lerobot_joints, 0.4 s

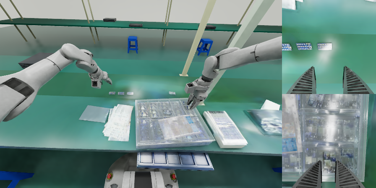R joints 68 -49 -151 -92 35 -16 50, 509 -347 97, 0 1 -100, 100 9 0, 35. L joints -4 49 48 -80 79 -60 -43, 701 306 139, 53 0 -85, 0 100 0, 71. Base. Camera 52 25 651, 72 -1 -69, 0 -100 2
{"right_j1.pos": 68.0, "right_j2.pos": -48.9, "right_j3.pos": -151.0, "right_j4.pos": -92.0, "right_j5.pos": 34.6, "right_j6.pos": -16.1, "right_j7.pos": 50.2, "right_grip.pos": 29, "left_j1.pos": -4.0, "left_j2.pos": 49.4, "left_j3.pos": 47.8, "left_j4.pos": -80.2, "left_j5.pos": 79.0, "left_j6.pos": -59.6, "left_j7.pos": -42.8, "left_grip.pos": 59, "forward.pos": 0.0, "left.pos": 0.0, "turn_left.pos": 0.0}

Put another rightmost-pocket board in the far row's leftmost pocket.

{"right_j1.pos": 67.6, "right_j2.pos": -48.7, "right_j3.pos": -150.9, "right_j4.pos": -91.5, "right_j5.pos": 34.6, "right_j6.pos": -16.2, "right_j7.pos": 50.2, "right_grip.pos": 30, "left_j1.pos": -4.0, "left_j2.pos": 49.4, "left_j3.pos": 47.8, "left_j4.pos": -80.2, "left_j5.pos": 79.0, "left_j6.pos": -59.6, "left_j7.pos": -42.8, "left_grip.pos": 59, "forward.pos": 0.0, "left.pos": 0.0, "turn_left.pos": 0.0}
